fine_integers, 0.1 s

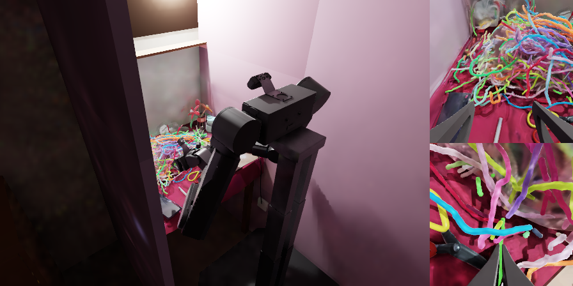R 450 -1 8, 35 44 -83, 80 -60 1, 3. L 369 204 171, 82 20 -54, 22 -97 -2, 69. Camera -491 696 944, 63 -53 -56, -64 -77 0
44955,-125,842,-24930,-12450,-7728,280,36895,20401,17111,-26352,-2829,-14398,6893

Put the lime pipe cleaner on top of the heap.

44811,-305,851,-25012,-12428,-7564,36,36901,20416,17109,-26345,-2841,-14397,6982
